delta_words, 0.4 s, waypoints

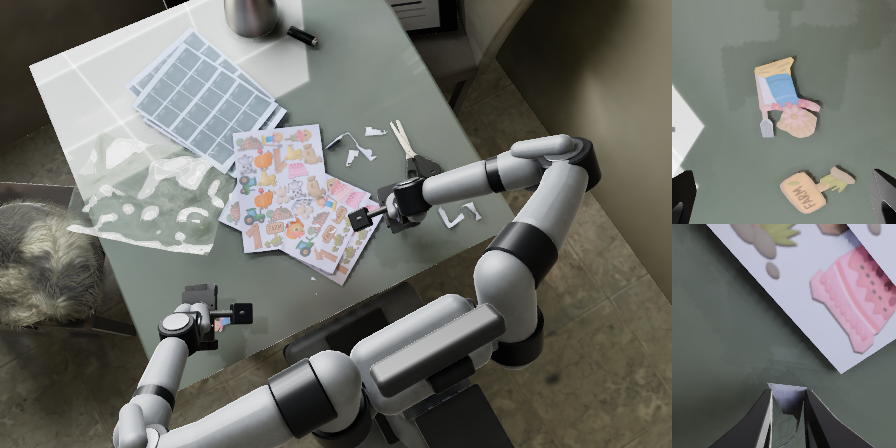R 134 1362 354, -1 100 2, -33 -2 94, 16. L -275 1335 118, 0 100 1, 5 1 -100, 86. Camera 1391, 0 97 24, 100 0 0

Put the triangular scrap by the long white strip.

R right 6 up 24 tipnear 1 tipright 1 close 10 L up 1 tipaway 0 open 1
